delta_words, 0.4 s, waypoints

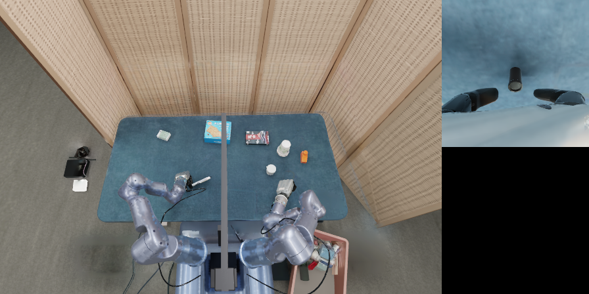R 358 1277 404, 34 94 -4, 12 0 99, 40, tips -3 95 118, -15 131 139, -23 79 97, -35 84 75, -51 82 66. L -175 1299 454, 50 83 -24, -21 39 90, 14, tips -3 95 113, 14 115 138, 21 81 92, 35 87 77, 51 83 66. Camera 1319, -1 88 48, 100 1 0

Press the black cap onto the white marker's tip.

R right 1 down 25 near 1 tipaway 0 close 13t501502496i500495499 L right 0 tipaway 0 close 14t500500501i500500500
